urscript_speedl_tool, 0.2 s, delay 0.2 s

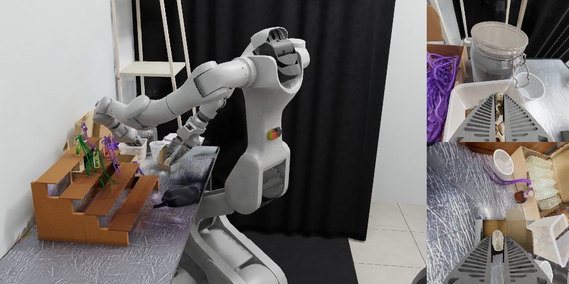R -191 795 1955, -60 80 5, -73 -57 38, 23. L -337 779 2072, 30 69 66, 95 -16 -27, 16. Base. Camera 831, 0 34 94, 100 0 0

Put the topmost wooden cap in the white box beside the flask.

speedl(in_tool([0.014, -0.028, -0.032, 0.05, 0.02, 0.02]), a=5) # right
rq_move(205) # right
speedl(in_tool([0.026, -0.002, -0.071, 0.03, 0.00, 0.05]), a=5) # left
rq_move(234) # left
set_base([0.000, 0.000, 0.00])
